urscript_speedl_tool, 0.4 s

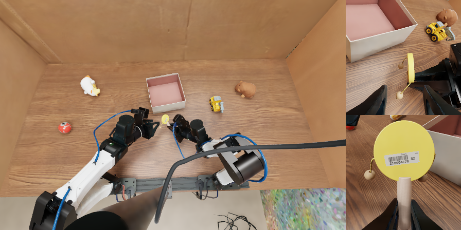R -5 823 274, -79 40 46, 54 13 83, 13. L -79 742 264, 62 53 58, 79 -47 -41, 40. Camera 893, 1 92 38, 100 -1 0

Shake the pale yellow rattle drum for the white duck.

speedl(in_tool([-0.002, 0.000, -0.001, 0.01, 0.00, 0.00]), a=5) # right
rq_move(255) # right
speedl(in_tool([-0.002, 0.000, 0.000, 0.00, -0.01, 0.00]), a=5) # left
rq_move(147) # left
